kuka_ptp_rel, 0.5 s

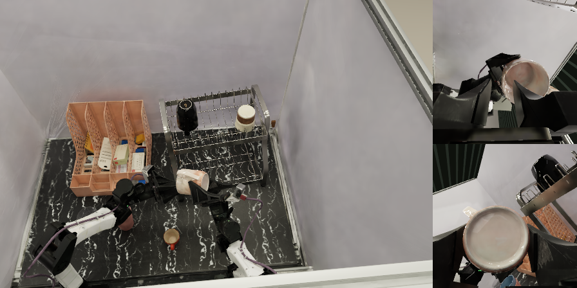R joints 22 50 16 71 3 53, 265 -172 373, 75 26 61, 66 -40 -64, 86. L joints -39 96 56 41 31 -111, 283 -92 300, 31 -95 3, 31 13 94, 33. Camera -320 -183 1419, 57 -5 -82, -8 -100 0

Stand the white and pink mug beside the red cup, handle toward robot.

R: PTP_REL {A1 0.17, A2 0.14, A3 -0.07, A4 0.57, A5 0.26, A6 0.16}
R: GRIP(45.6)
L: PTP_REL {A1 -2.59, A2 1.01, A3 2.30, A4 -1.65, A5 -1.51, A6 -0.69}
L: GRIP(33.7)
